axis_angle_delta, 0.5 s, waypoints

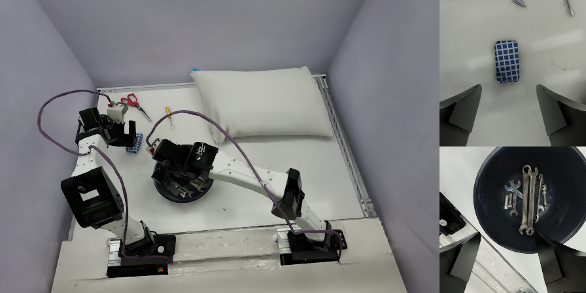R 191 168 184, 27 42 -87, 83 -56 -2, 84. L 401 411 108, 64 -15 -75, -20 -98 2, 84. Camera -111 41 969, 47 -1 -88, -3 -100 -1

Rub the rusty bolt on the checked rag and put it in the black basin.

right position: 0.0 0.1 0.4; rotation: 0.67 -0.31 -0.67 0.8; gripper: 8.5
left position: 0.3 0.0 1.8; rotation: 0.47 -0.88 0.00 1.7; gripper: 8.4
